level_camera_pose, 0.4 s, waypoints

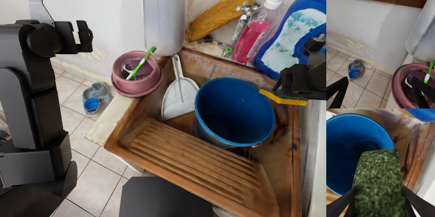R 347 330 236, 3 97 24, 99 0 -14, 65. L -247 243 368, 0 48 88, 100 1 0, 100. Base. Camera 742, 0 87 49, 100 0 0
R587583309503597524599500486065 L438561342500548588600501500100 B500500500

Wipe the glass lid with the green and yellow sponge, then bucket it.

R575574311501600500600499500038 L438561342500548588600501500099
